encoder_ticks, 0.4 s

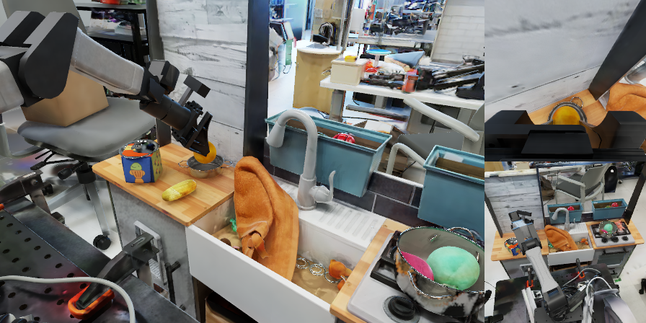R joints 20 172 140 -15 31 30, 634 161 227, 72 -28 -63, -38 -93 -2, 48. Camera 117 -406 599, 68 56 -47, 64 -77 0
2278,4007,3646,1873,2402,2392,48

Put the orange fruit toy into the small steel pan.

2274,4035,3663,1867,2401,2394,4
